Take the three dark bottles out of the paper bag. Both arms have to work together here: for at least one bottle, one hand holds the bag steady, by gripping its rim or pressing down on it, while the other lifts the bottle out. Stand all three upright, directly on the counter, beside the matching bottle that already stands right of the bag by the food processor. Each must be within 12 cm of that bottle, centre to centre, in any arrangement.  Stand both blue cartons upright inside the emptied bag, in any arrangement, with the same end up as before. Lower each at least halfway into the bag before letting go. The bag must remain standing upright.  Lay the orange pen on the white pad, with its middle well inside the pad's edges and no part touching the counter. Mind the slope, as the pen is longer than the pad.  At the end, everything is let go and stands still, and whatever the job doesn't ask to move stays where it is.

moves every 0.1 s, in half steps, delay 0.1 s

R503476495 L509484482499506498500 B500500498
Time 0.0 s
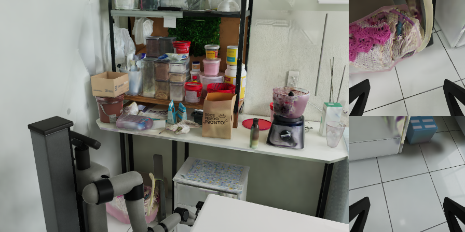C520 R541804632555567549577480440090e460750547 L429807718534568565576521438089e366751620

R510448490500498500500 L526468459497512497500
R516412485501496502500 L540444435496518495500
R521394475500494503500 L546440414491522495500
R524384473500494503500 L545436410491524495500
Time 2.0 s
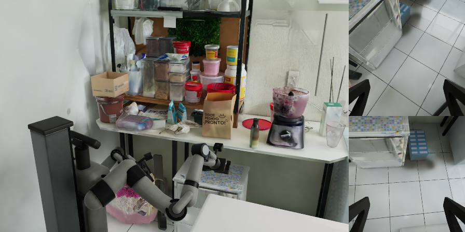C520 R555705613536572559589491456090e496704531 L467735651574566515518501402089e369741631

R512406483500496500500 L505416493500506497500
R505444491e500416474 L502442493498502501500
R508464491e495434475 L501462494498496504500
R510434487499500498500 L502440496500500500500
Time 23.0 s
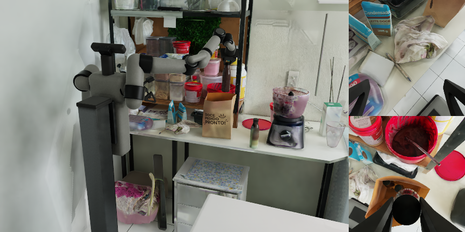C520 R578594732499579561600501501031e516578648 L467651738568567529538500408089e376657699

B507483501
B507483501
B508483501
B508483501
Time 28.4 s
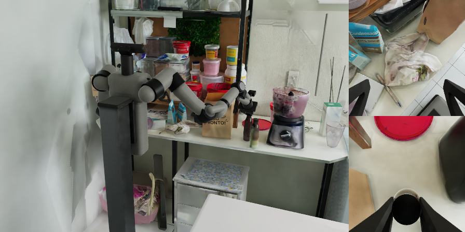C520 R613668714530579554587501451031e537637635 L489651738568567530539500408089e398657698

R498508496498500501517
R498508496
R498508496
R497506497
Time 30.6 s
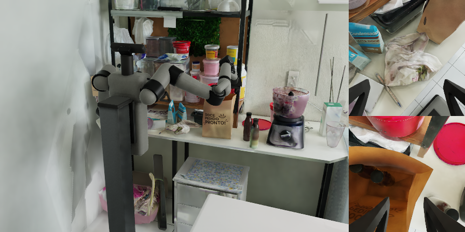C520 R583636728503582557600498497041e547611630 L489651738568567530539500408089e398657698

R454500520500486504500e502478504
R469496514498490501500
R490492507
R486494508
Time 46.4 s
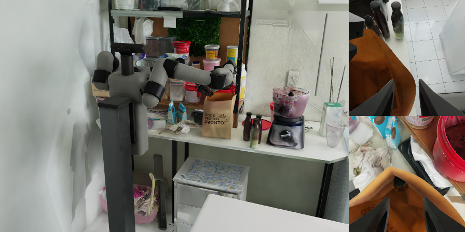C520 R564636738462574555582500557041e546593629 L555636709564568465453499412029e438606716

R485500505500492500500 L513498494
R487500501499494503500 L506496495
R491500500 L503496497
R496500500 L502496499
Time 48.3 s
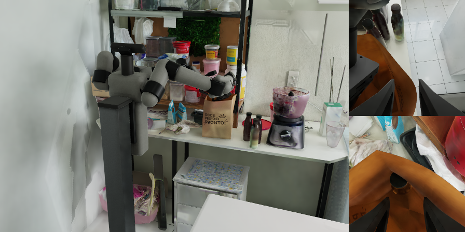C520 R562657740459574554580501560041e546603632 L556636709564568465452500412029e440606715

R478548505 L501520493
R472538515 L505540487
R464530527501504497500 L504550489
R466524532502506499500 L501548497
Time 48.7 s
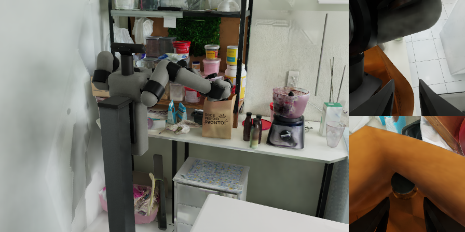C520 R557665742460574554581501559041e546607633 L557642706563569464451500413029e440608715

R483514521500506500500 L500526504
R495504509 L499510503
R503500503499504498460 L501500502500500500470
R504500500501502497460 L501498502500500500470
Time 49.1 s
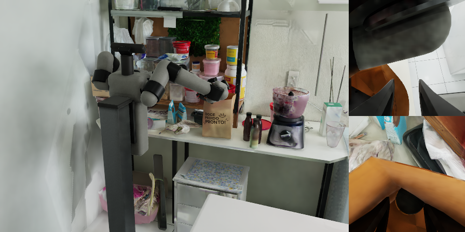C520 R554667745460574555582501558030e545609635 L557646707564569465451500413016e440610714

R503502501499502498472 L501498502500500500484
R503500501499502498472 L498500496498500501491
R503500501502502499472 L498500496498500501491
L498500496498500501491
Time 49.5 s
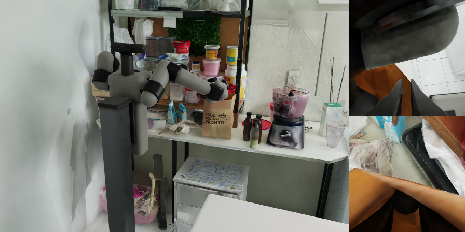C520 R555667745461574555582501557030e545609635 L557645707564569466452501412010e440610714

R514486487
R525476472500504500490
R537458470499506498490
R543442479
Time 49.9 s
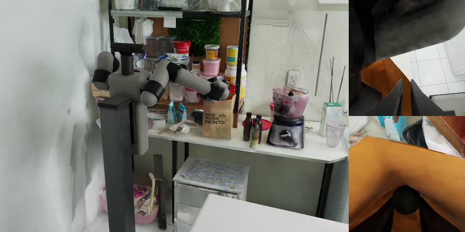C520 R557666741462575554583501556030e546607633 L557645707564568465452501412010e440610714

R537416495502504499490
R532400503
R519424505e503480497
R517430499504502500490e503480492
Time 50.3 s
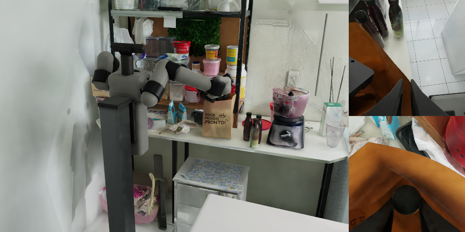C520 R564653740465575556584500553030e546601631 L557645707564568465452501412010e440610714

R513430490501502502490
R514424487499504503490
R516402493
R513394494506504499490
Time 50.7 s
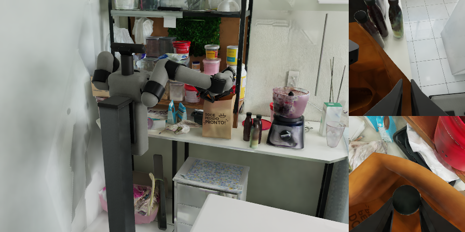C520 R567643738466576556586501550030e547597629 L557645707564568465452501412010e440610714

R511398491504504500490
R511404491503506501490
R511404491503506501490
R509402491504506500490
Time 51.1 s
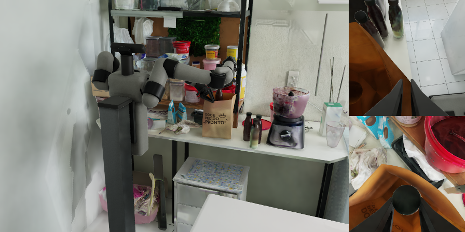C520 R569630736469575558588501547030e546591628 L557645707564568465452501412010e440610714

R509402491504506500490
R511402491504506500490
R511402491503506501490
R509406491504506500490
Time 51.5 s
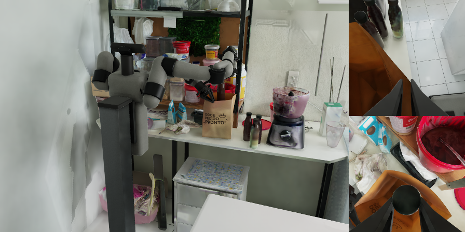C520 R572614734472575559591502541030e545585628 L557645707564568465452501413010e440610714

R507416495504504500490
R501430497504502500490
R501442497
R499448498503500501490
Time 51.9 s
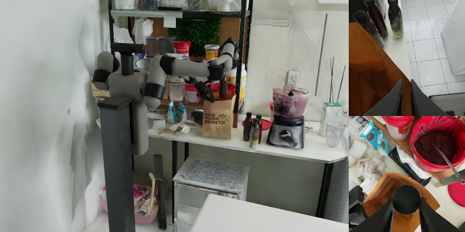C520 R573603733475575561593500538030e544581628 L557645707564568465452501413010e440610714

R497460499
R496464500
R495468498503500501490
R497464499
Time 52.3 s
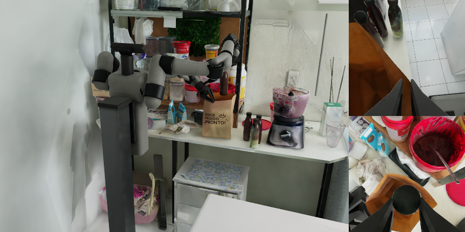C520 R574600733475575561593501537030e544579629 L557645707564568465452501413010e440610714

R497464499
R497464499503500501490
R495466498
R495470498
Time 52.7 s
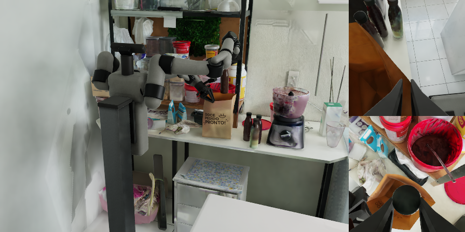C520 R575596732477575561594500535030e543578629 L557645707564568465452501413010e440610714

R495478498
R496484500
R496486500
R494486501
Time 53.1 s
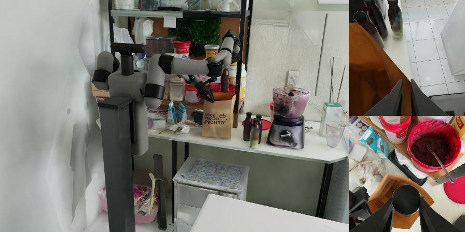C520 R575595732477575562594500535030e543577630 L557645707564568465452501413010e440610714

R494484501
R496486500
R497488499
R500492500
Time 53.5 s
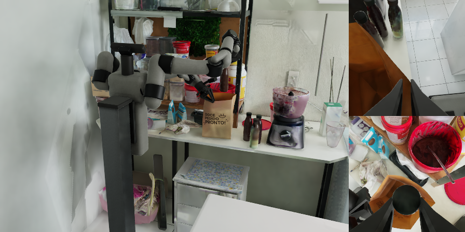C520 R574594732476575562593501536030e543577630 L557645707564568465452501413009e440610714

R500494500
R500496500
hold
hold
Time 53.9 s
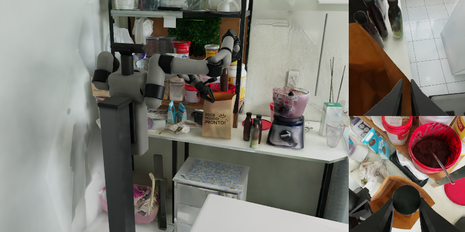C520 R574594732476575562593501536030e543577628 L557645707564568465451501413009e440610714

hold
R514500483500510500490 L501498502500500500517
R528500464500518500490 L500498500500500500517
R546502447499526498490 L501498502500500500515
R558504437499530498490 L501494502
R551506443499528498490 L502494504
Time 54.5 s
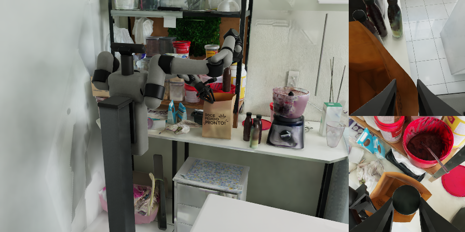C520 R580593724484574565597501523030e543575623 L557646707564568465451500413025e439610714

R549512443499526498490 L499478503
R550514441499528498490 L495462502
R550516441497528499490 L493456505
R551524443497528497490 L478458510
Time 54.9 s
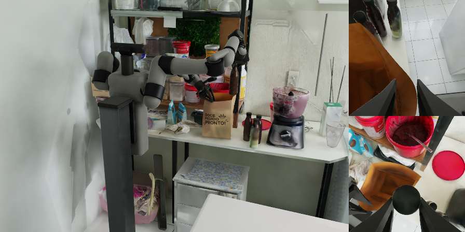C520 R589595714495574567600502505030e541573614 L556641707564568464451500413025e438609715

R546536445497526499490 L463468514
R548544444497526499490 L453472523
R546550445497526499490 L442488532502494499500
R542550451498524496490 L434500533502490499500
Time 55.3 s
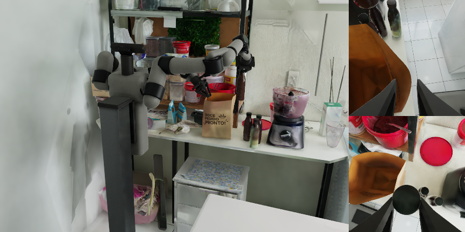C520 R597603704506575566599502488030e539569608 L548636709564568464451500413025e431608718

R539548454498524496490 L430510540500486500500
R528534468499516498490 L451512533501488502500
R514540483499516498490 L455518531500484500500
R509554492501518497490 L452522530499480498500
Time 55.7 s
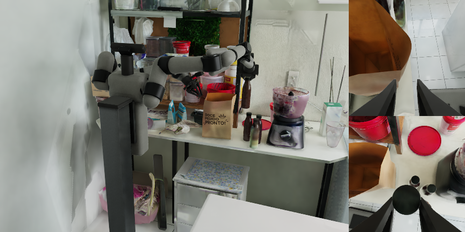C520 R602610698515574565597501476030e537568605 L537638715567568470459501409025e420612721

R507572490499520498490 L440532537499476498500
R507554490497514499490 L456528535500480500500
R507548495499508498490 L455526531500480500500
R507550501501506497490 L451522528499478498500
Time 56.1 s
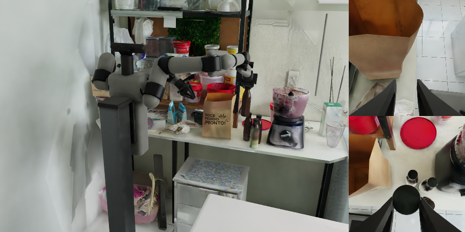C520 R602621697521574563595501467030e537569605 L528644721571567480472501404025e410619721

R502576495498506501490 L442530537499476498500
R501562493498506501490 L456532528498482501500
R500560496 L457530527498480501500e465540485
R503558503 L455526526499478498500
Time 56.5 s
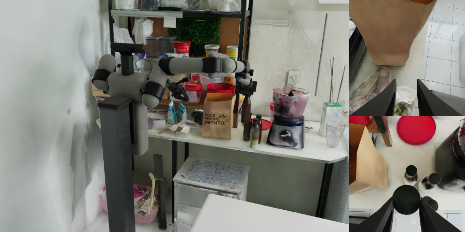C520 R602633696522575562594501465030e538571605 L519649726574566488484500401025e402625719

R502574499499504498490 L446532530499474498500
R498558496 L460532522498482501500
R498558496 L465528520498482501500
R504560500499504498490 L465524520499478498500
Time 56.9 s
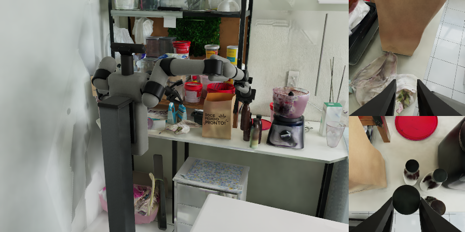C520 R602644697523575562593501464030e539574607 L511654730575566498498500400025e395633715

R504576498499506498490 L456534524498474496500
R500560496 L467534514497484499500
R499560494 L471530513497480499500
R505562498 L467528519498474496500
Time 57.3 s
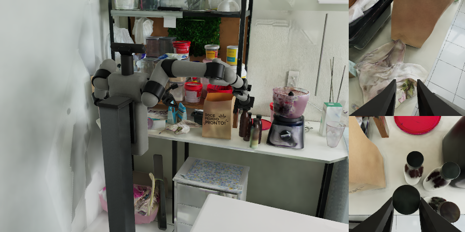C520 R601656697523575562593502463030e541579609 L504660735575565510514499401025e389641710

R508558494499504498490 L469532514496476495500
R499564492 L464546512496472495500
R500558496 L464544518497464493500
R505534498 L459554516495460493500e493574415
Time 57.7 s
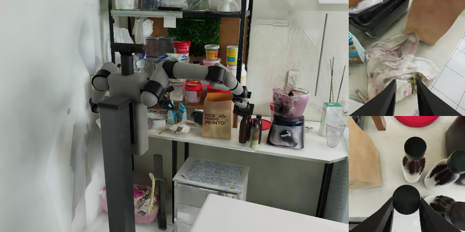C520 R602667697524575562592502462030e543583611 L497668738575562524533497406025e387650701

R503516497 L459558516495460493500e502576405
R502506495499502498520 L462552512494460492500
R502506495499502498520 L460554513494460492500
R499482492499502498518 L459550520497458493500
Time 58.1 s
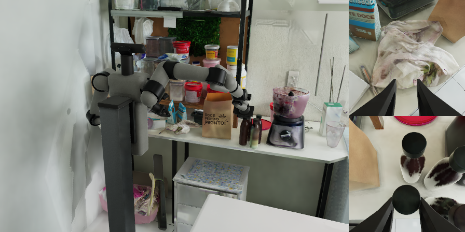C520 R603668697525574562592501461045e543584611 L489680740568561541557491418025e387662684

R496456491 L459552520497460493500e530550395
R499428492500498500500 L464546513494464492500
R500420491498496501500 L470540511495468493500
R498428495498494501500 L472532515498472496500
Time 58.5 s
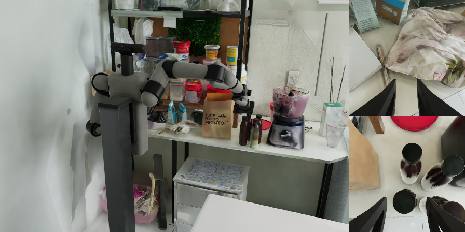C520 R603657696526575562592499462048e541580609 L482690743560559554574485435025e390670668

R491428504501488502494 L476522515500478496500
R488430503501484502494 L482522508499484498500
R490424502500484500500 L482518510500486500500e534508452
R494448501500490500500 L487508510500490500500e536508458
